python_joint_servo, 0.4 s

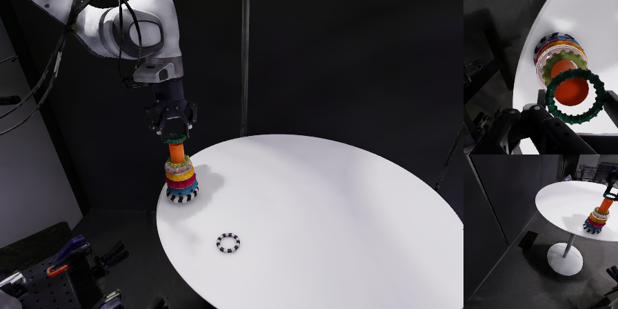R joints 24 -3 -16 -132 -1 130 119, 503 76 211, 0 1 -100, 95 -31 0, 64. Camera 190 -492 494, 60 64 -48, 72 -69 -2
arm.servo_j([0.420, -0.050, -0.271, -2.297, -0.024, 2.261, 2.072])
arm.gripper.move(0.064)

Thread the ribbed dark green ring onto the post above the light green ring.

arm.servo_j([0.420, -0.032, -0.272, -2.318, -0.015, 2.303, 2.064])
arm.gripper.move(0.023)
